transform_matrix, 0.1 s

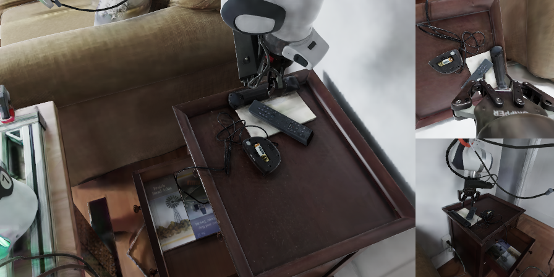R 638 135 362, 1 18 -98, 24 95 18, 59. Camera 303 -386 1026, 18 52 -83, 95 -32 0
matrix: -0.970 0.242 0.008 0.638 0.239 0.954 0.179 0.135 0.036 0.176 -0.984 0.362; gripper: 0.059

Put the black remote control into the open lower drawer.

matrix: -0.997 0.072 -0.010 0.653 0.068 0.976 0.205 0.151 0.024 0.204 -0.979 0.355
